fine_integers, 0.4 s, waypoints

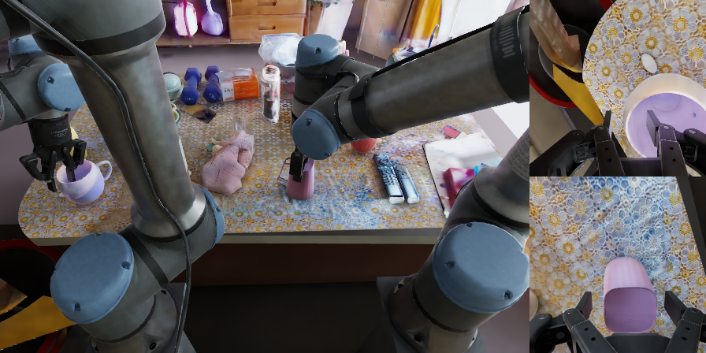R 340 -67 82, 0 0 -100, -92 40 0, 83. L 301 509 93, -27 16 -95, 82 -48 -31, 42. Camera -219 33 657, 68 -1 -73, -2 -100 -1
33950,-6715,8196,-17244,26194,37,8267,30140,50891,9330,-24731,-14243,2251,4222

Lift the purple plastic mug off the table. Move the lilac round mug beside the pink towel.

33933,-6760,7329,-17276,26197,28,7821,29878,50930,8639,-24727,-14251,2290,3840
